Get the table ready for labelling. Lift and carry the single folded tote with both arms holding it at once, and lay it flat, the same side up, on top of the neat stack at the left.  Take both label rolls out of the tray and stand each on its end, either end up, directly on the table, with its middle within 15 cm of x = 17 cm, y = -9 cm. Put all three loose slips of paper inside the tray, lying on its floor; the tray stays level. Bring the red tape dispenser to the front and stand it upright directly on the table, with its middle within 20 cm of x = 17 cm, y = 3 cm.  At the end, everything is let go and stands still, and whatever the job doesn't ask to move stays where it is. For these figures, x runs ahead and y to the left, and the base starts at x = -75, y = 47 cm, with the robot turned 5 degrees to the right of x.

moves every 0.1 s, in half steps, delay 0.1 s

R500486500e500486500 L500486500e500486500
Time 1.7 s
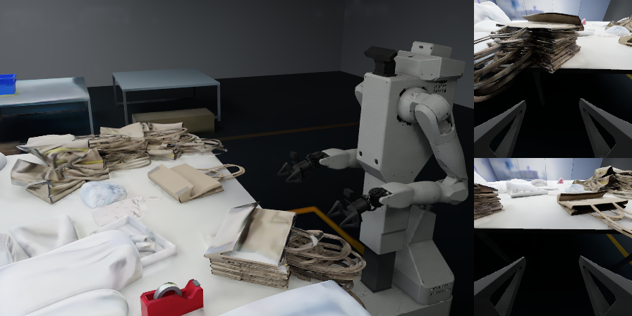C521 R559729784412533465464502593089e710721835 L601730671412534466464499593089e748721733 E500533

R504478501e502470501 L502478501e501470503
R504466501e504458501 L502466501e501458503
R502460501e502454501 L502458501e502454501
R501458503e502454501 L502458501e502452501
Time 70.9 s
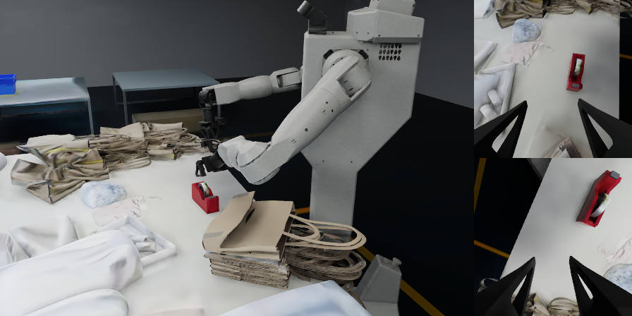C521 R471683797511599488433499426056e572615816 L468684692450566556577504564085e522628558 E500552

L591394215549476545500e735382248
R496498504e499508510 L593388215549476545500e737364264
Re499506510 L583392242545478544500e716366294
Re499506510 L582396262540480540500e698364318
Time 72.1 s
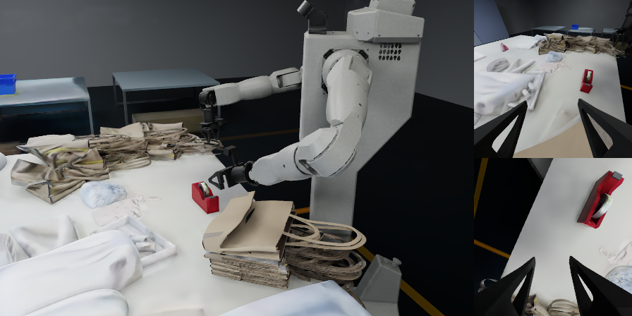C521 R472684797512599489433500426056e572615816 L482668642427532560564502577085e563604519 E500552

Re499506510 L503500508
Re499506510 L503500506
Re499506510 L500500504
Re499506510
Re499506510
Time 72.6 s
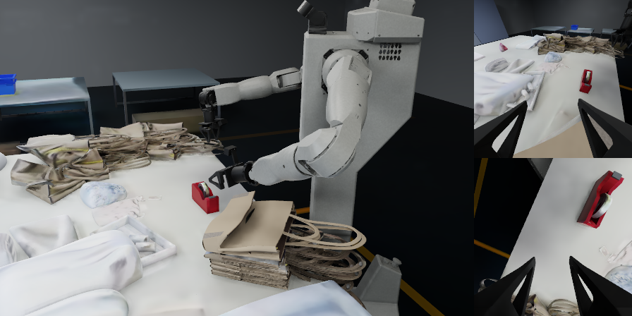C521 R471684797512599489433500426056e571615816 L482668642427532561565501576085e564605519 E500552

Re499506510
Re499506510
B500497506
B500494512
B500491517
B499489518
B499488520
B499487519
B499487518
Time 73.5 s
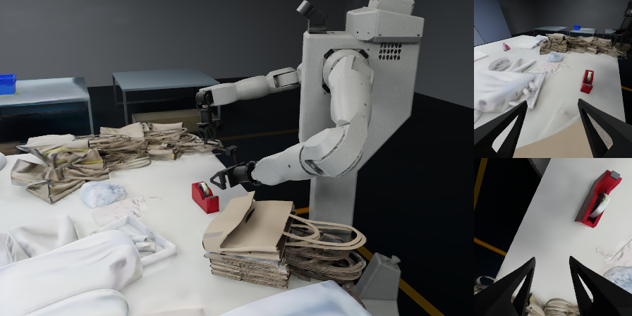C521 R467684795512599489436500423056e567615817 L484667641425532559562501578085e568605521 E500552

B499487518
B499487519
B499488519
B499488519
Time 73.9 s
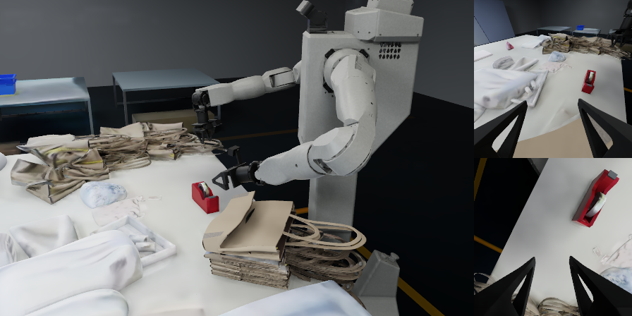C521 R463684793513599490439500421056e561615819 L486667640423532555559501581085e575605523 E500552

B499488519
B499488518
B498487518
B498487518
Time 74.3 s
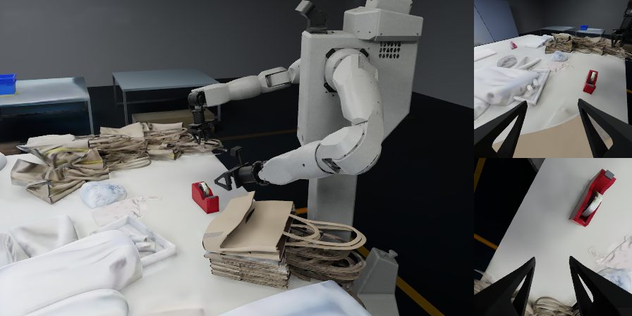C521 R458684791513599490442500418056e556615821 L487667638421532552555501583085e582605525 E500552

B498487519
B499487519
B499488519
B499488519
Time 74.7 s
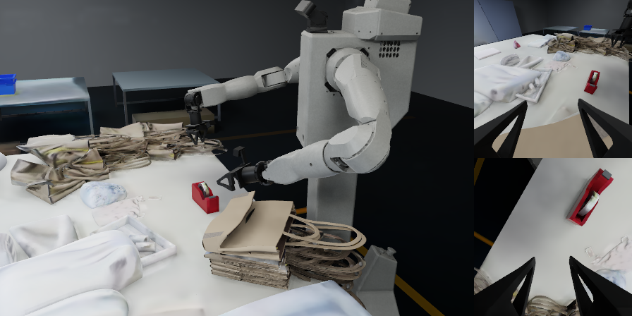C521 R455684789513599491445500417056e551615822 L489667637419532549553501585085e587605527 E500552

B499488518
B499488518
B499487518
B499487519
